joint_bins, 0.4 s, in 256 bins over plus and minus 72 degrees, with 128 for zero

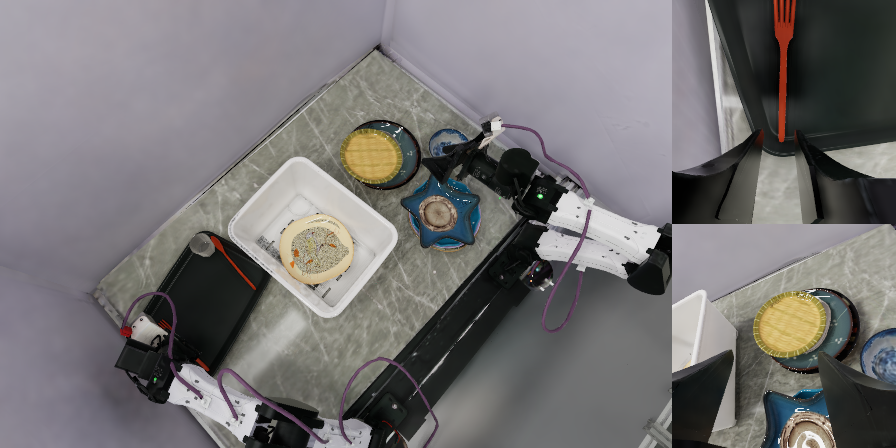R joints 8 48 32 5 9 27, 326 -271 233, 98 -1 -19, -9 -91 -41, 86. L joints 24 124 105 -47 7 18, 456 490 80, 42 3 -91, 6 -100 -1, 32. Camera 188 232 1119, 21 -22 -95, -72 -69 0

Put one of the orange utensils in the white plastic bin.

128 128 128 128 128 128 255 128 128 128 129 128 128 95
